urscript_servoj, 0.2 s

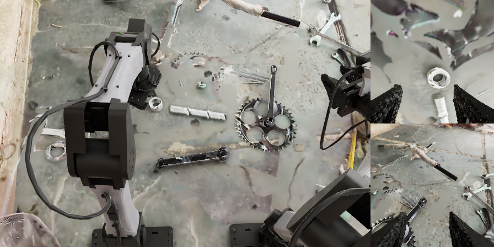R joints -47 84 56 -23 -61 -46, 340 -313 211, 85 37 -38, 39 -92 -1, 50. L joints -5 112 85 -62 -1 -71, 368 138 69, 1 1 -100, 91 -42 0, 60. Camera -12 27 865, 35 0 -94, -3 -100 -2
servoj([-0.8154, 1.4597, 0.9860, -0.3996, -1.0675, -0.7976]) # right
rq_move(120) # right
servoj([-0.0953, 1.9590, 1.4884, -1.0824, -0.0127, -1.2371]) # left
rq_move(93) # left

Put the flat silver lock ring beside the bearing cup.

rq_move(118) # right
servoj([0.1241, 1.7700, 1.3551, -1.1045, -0.0780, -1.0625]) # left
rq_move(77) # left
